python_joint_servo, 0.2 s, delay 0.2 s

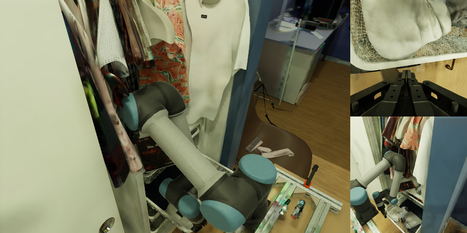R joints -186 -20 133 -21 -248 175, 141 25 -243, -7 -38 -92, 0 -93 38, 1. Camera -105 535 846, 49 -60 -63, -77 -64 0
arm.servo_j([-3.247, -0.356, 2.327, -0.366, -4.321, 3.055])
arm.gripper.move(0.001)

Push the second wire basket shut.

arm.servo_j([-3.247, -0.332, 2.309, -0.369, -4.320, 3.055])
arm.gripper.move(0.000)
